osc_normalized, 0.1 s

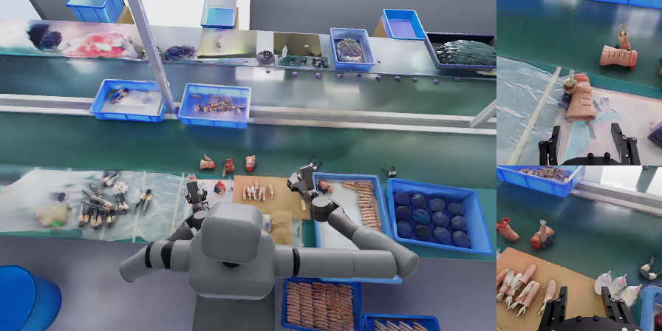R 424 -259 159, 76 31 -57, 37 -93 0, 46. L 385 226 33, 78 25 -57, 31 -95 1, 69. Camera -167 -36 1328, 49 0 -87, 5 -100 2

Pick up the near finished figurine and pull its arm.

[0.014, 0.038, -0.005, -0.007, -0.012, 0.021, -0.32, 0.045, 0.016, -0.045, -0.007, 0.004, 0.004, -0.99]
